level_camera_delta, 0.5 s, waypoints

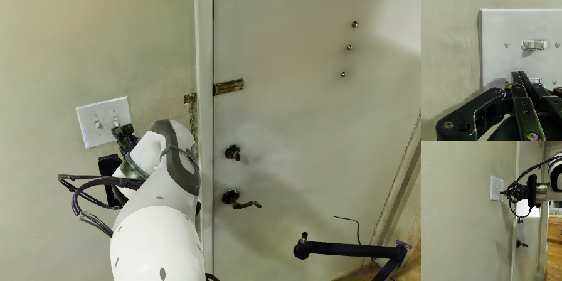R -239 572 794, -57 1 82, -1 -100 1, 0. Camera 1146, 0 60 80, 100 0 0

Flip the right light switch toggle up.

R502474501501502501501
